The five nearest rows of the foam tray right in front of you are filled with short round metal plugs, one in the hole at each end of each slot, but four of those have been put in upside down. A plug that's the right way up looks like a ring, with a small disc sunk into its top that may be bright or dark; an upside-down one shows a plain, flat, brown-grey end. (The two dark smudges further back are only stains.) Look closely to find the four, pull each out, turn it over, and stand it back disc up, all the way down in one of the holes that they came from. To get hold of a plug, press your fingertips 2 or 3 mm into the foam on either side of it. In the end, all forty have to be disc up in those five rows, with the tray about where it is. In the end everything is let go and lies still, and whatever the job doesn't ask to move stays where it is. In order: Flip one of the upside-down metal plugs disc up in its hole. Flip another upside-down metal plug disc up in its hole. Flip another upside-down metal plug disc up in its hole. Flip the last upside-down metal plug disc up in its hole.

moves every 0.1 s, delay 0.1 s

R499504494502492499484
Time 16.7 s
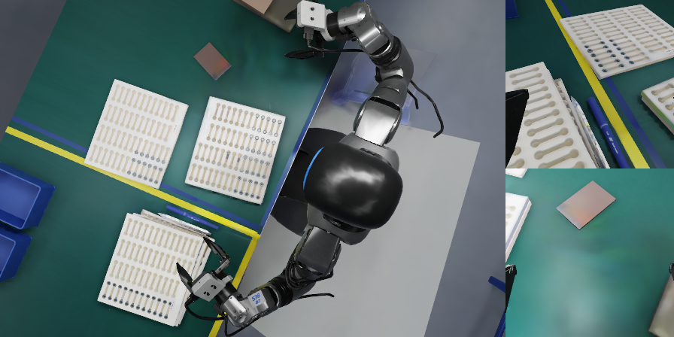C588 R519729331419559499501502600082e581723311 L463734209434529570571494570082e528742191

R498508488505485498484
R497510484507479497474
R495508484508477498482
R495509484508477498474
R496510484508477498482
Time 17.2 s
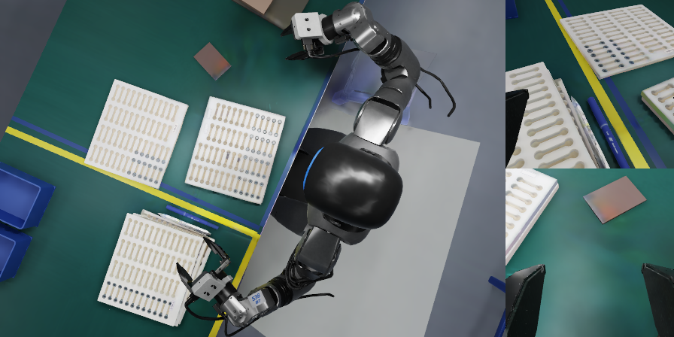C588 R518733325424562482474496596044e583721311 L463734209434529570571494570082e528742191

R497510484508477497474
R497510484508477497482
R497511484508478497490
R496511484508477497500
R496511484508477498500
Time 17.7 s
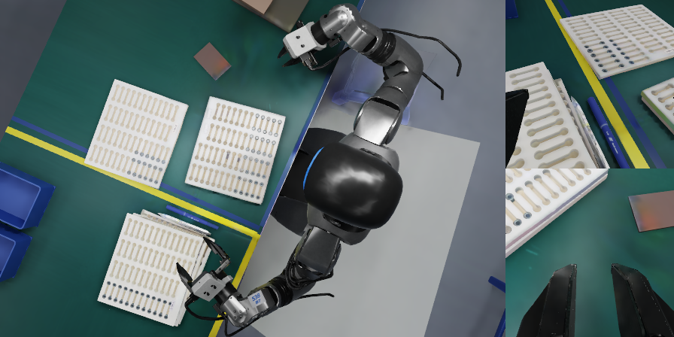C588 R516738318436568465443489582018e583718313 L463734209434529570571494570082e528742191

R496511484508477498500e495487510
R497512484508477498500e494485510
R496510483507477498500
R496511482505478498500
R497511483507478497500
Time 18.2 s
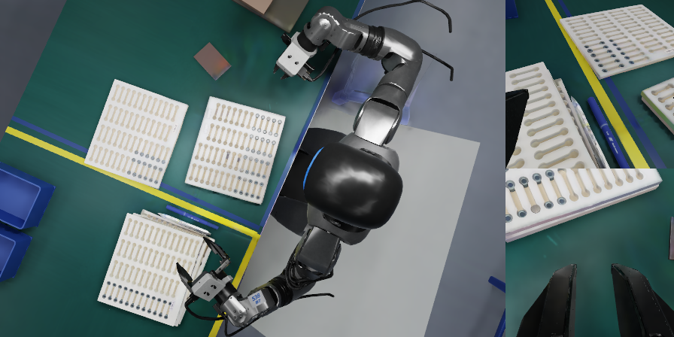C588 R515743311453575454419484557018e579714317 L463734209434529570571494570082e528742191

R498513485508477497500
R498513485508477497500e483489510
R498513485507477497500e482488510
R498513485507478497500
R497514482505478497500
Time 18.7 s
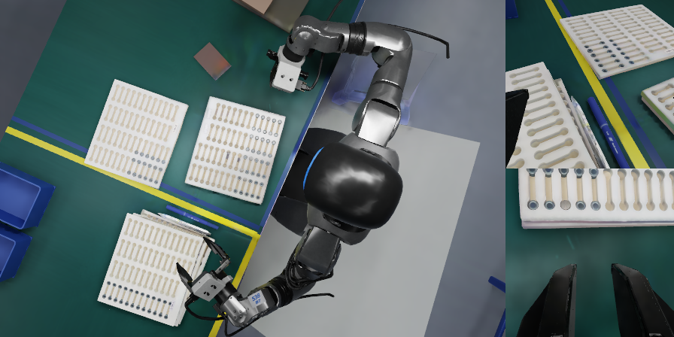C588 R513748304473582450404483524018e572712320 L463734209434529570571494570082e528742191

R498515485507478497500
R499515485507478496500e477499504
R499515487507477496500e476497504
R500515487507477496500
R499517486506478497500
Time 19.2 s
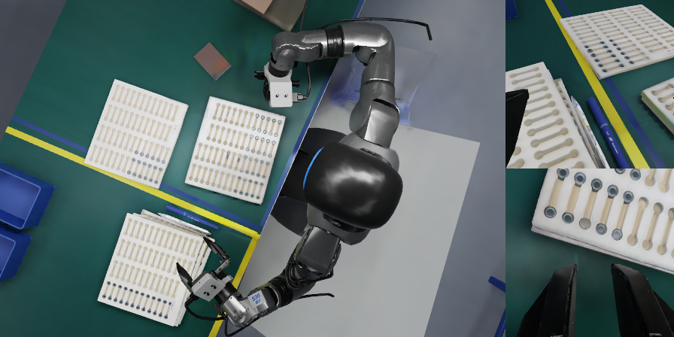C588 R512754298494588453401488490018e561712322 L463734209434529570571494570082e528742191

R499516487507478497500
R498515489508478497500e474500498
R498509494506485498500e481493501
R500510496505487498500
R500510495503488498500
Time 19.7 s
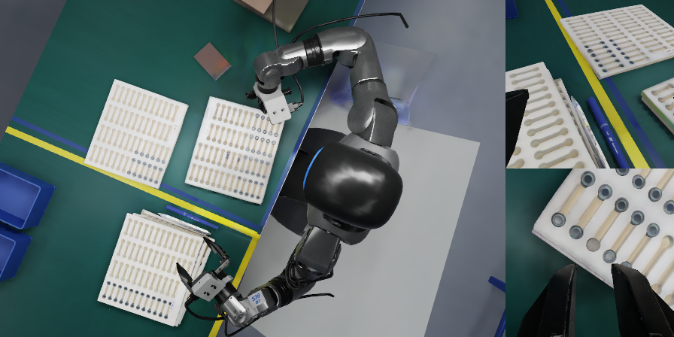C588 R512761293511592461407495463018e552713321 L463734209434529570571494570082e528742191

R496509494504486500500
R497505497503490500500e486492500
R497504499503492501500e487489501
R498504498502492500500
R498506495501491499500
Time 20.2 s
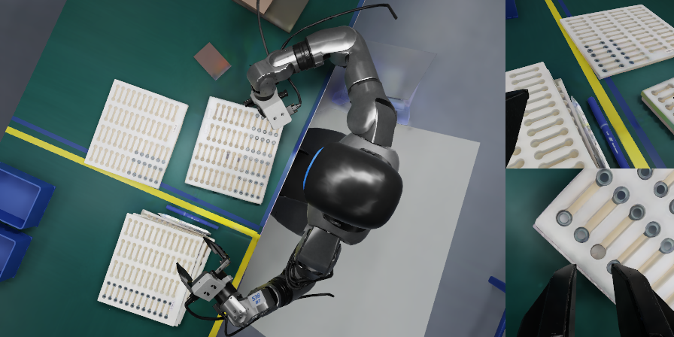C588 R512764292518593468414499449018e547712321 L463734209434529570571494570082e528742191

R496505496502491500500
R496505499503491500500e486493498
R496502500502494501500e490492499
R497500499501497501500
R498498499
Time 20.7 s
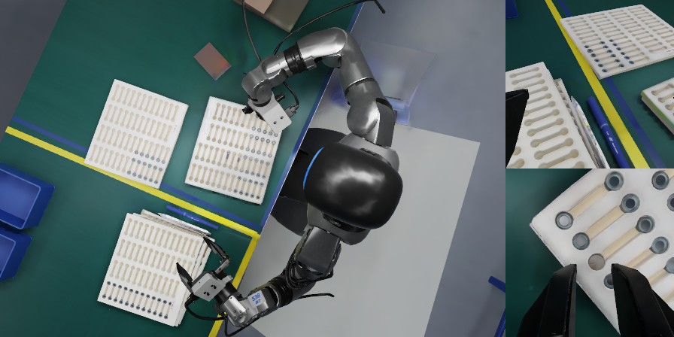C588 R512767291523594473420502440018e543712320 L463734209434529570571494570082e528742191

R496497499
R496496499
R496496499
R496496499
R497497499
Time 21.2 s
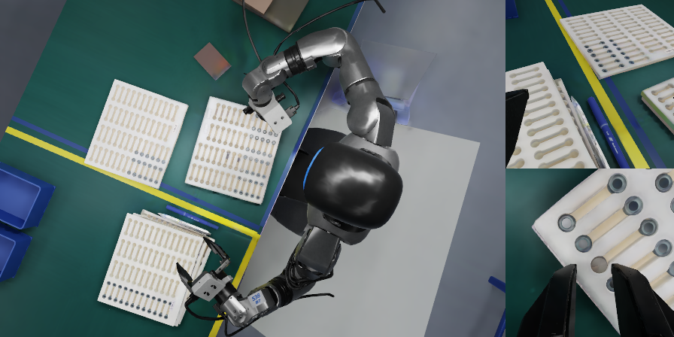C588 R511767291522594473420502440018e543711320 L463734209434529570571494570082e528742191

R497498500
R498499500
hold
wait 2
R501504499
R501507498
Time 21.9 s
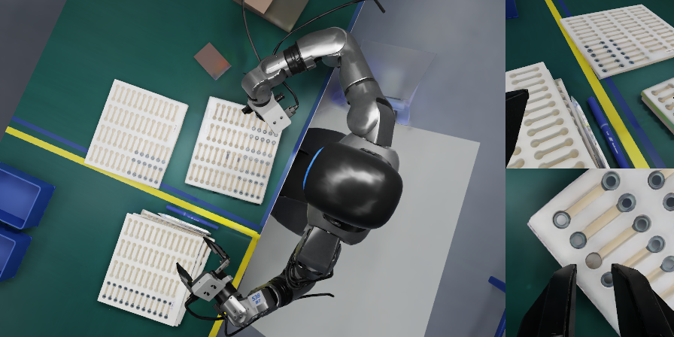C588 R511766291521594473420501440018e543711320 L463734209434529570571494570082e528742191

R502509498
R503510499
R503509500e497497500
R503508500e496496500
R504507501
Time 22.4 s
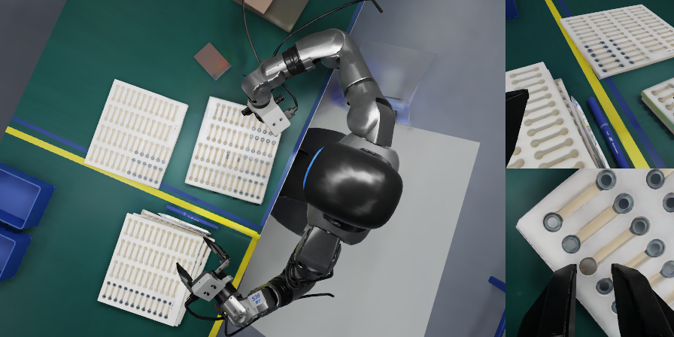C588 R510769290520594473420500440018e542712319 L463734209434529570571494570082e528742191

R504507501
R502506501
R502505500
R502504500
R503503500
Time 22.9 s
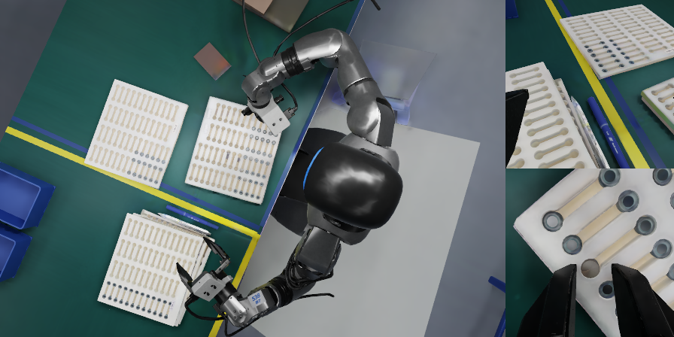C588 R510771290520594472420500441018e541711319 L463734209434529570571494570082e528742191

R503502500
R503502500
R503502500
R503502500
R502501499
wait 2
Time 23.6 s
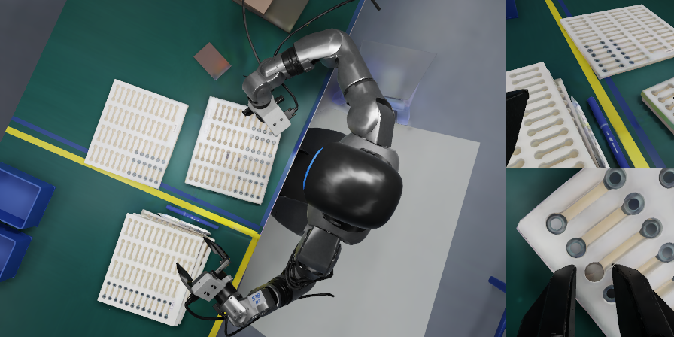C588 R511771290521594473420501440018e541711319 L463734209434529570571494570082e528742191

hold
hold
R500501500500500500488
R500500500500500500488
R500500500500500500494
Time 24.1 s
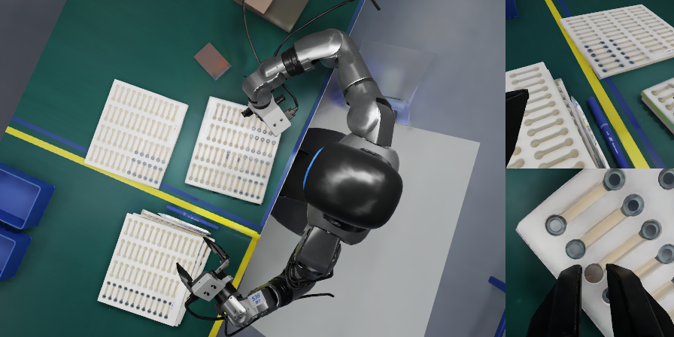C588 R511771290521594473420501440008e541711319 L463734209434529570571494570082e528742191

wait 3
R500498501
R500496500
R500492500
R499489500
R498483500493504503500
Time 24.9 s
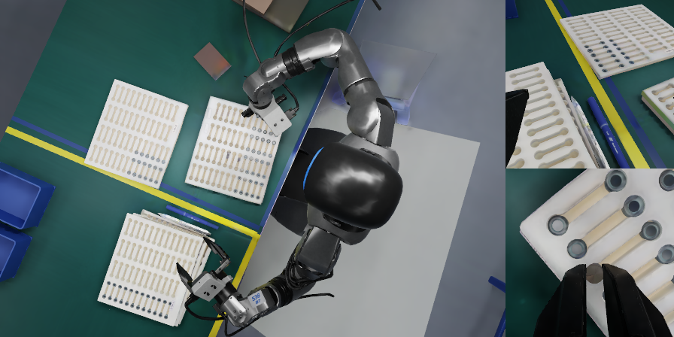C588 R512770290522594473420501440008e543711320 L463734209434529570571494570082e528742191

R497480499486507506500
R497478497480509508500
R496478493478508508500
R495477493479509509500 L505500510503506495460
R494477493479510509500 L511500521506511489460
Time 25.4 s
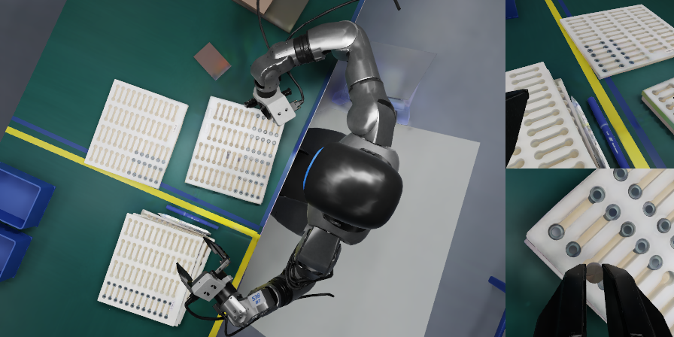C588 R512762290510586450414481452008e549708322 L464734210435529570572493569069e528741190

R494477493479510509500 L515500529508516485460
R493477491479510509500 L517500532509517484470e491491489
R493477492479510509500 L517500532509517484482e490491490
R493477491479510509500 L518501531509517483493
R493478491479511509500 L517501531510517483500
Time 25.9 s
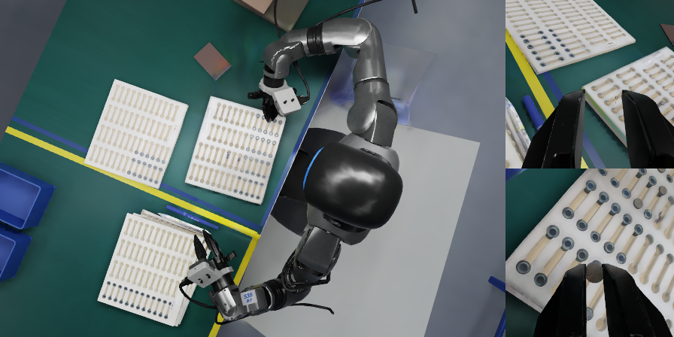C588 R511755286492567426412460473008e556708323 L470734222461533586582470549019e523738187

R493478491480511509500 L517501530509517483500
R493479491480511509500 L518501530509517483500
R492479491480510510500 L518501530509517483500
R492480490480510510500 L518501530509517483500
R492480489479510509500 L518500529509517483500e487497503
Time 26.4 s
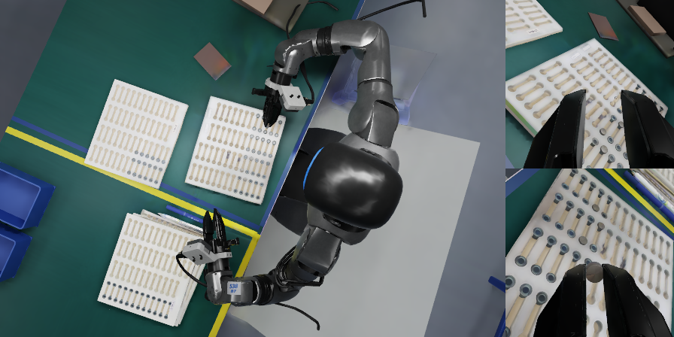C588 R509748281473541413416446500008e560711322 L477734235490527596581446523019e517737188

R492480489479511509500 L518500529509517483500e487497504
R492481489480511509500 L518499529509518483500
R492482489480510509500 L518499530509517484500
R493483487480509509500 L518500530509517483500
R492484487480510508500 L519500530509517483500
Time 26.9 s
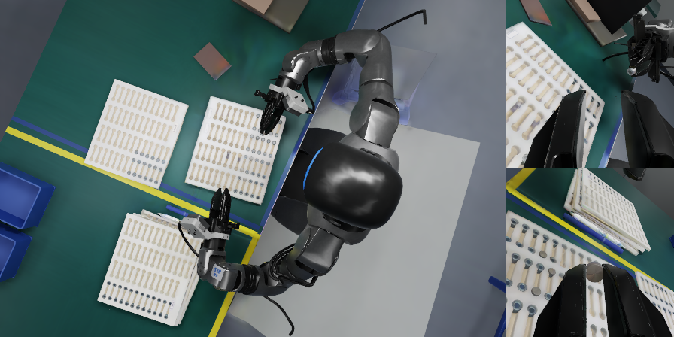C588 R506741276457510410425441530008e563718319 L484734248519514597569427497019e511737192

R492486488481510508500 L519499529509518483500
R492488489483509508500 L518499527508516484500
R494490490485508507500 L516499523508514486500e490499510
R495493492488507505500 L513498519507512489500e492498507
R498495495492504503500 L508497512505508494500
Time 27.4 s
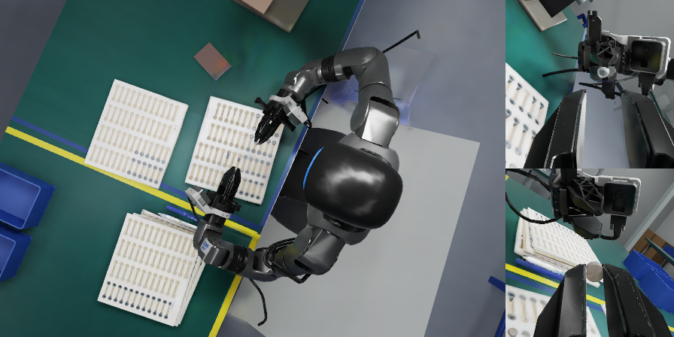C588 R502737270445483418437445554008e564727314 L492735258541499591548415477019e507738199

R498496496494503503500 L507496511505506495500
R498498497494503503500 L507496509504505495500
R497498495493503503500 L506495509505505495500
R498499496494502502500 L505495508504505496500
R499498496495502502500 L505496508504505496500e495497502
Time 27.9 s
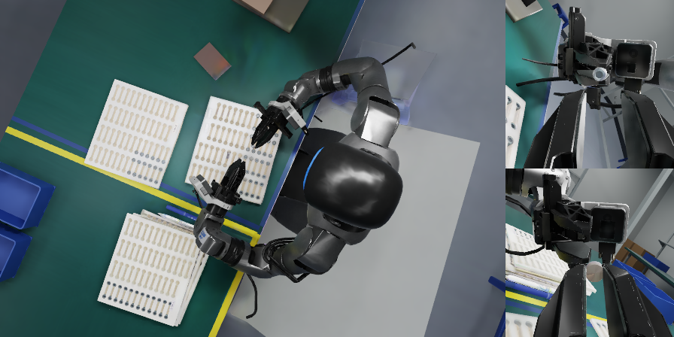C588 R500735269443474422441447561008e564731310 L494736262548492588540413471019e505738201

R499498497495502501500 L505496508504505496500e494497502
R499498496495502502500 L505495508505505496500
R499499497496502501500e502508491 L503495506504503497500
R501500498e503506493 L502494504504502499500
L500494502503501500500
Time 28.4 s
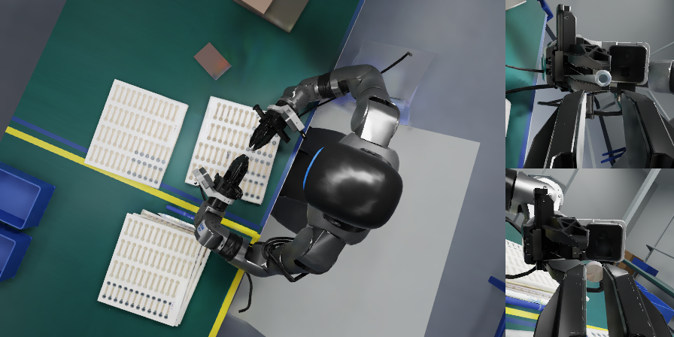C588 R499735268440468426445450566008e563733307 L496736264552489585535412467019e504737202

R502500499 L500494502
R502500498 L499494501
R502500498 L499494501
R502499498 L499495501
R501499498 L500497501
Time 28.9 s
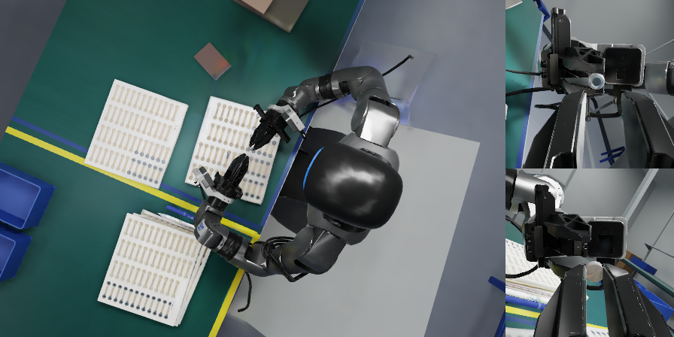C588 R499735268441468426445450566008e564734307 L496735264552487584534413465019e504737202

hold
hold
hold
hold
L502501503
L503502505
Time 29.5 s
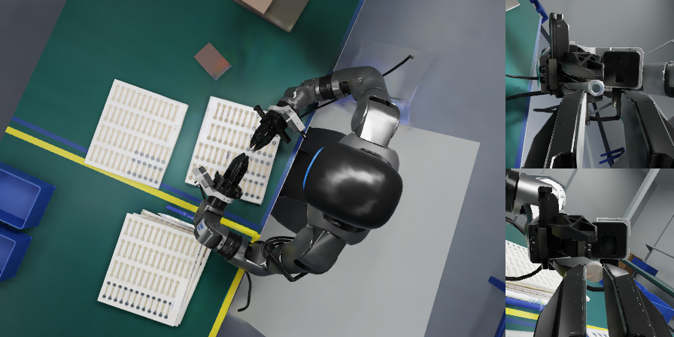C588 R500735267441468426444450566008e564734307 L496735265552486584534413465019e504737203

L504502507
L505503506
L506502506
L505501503
L504501502
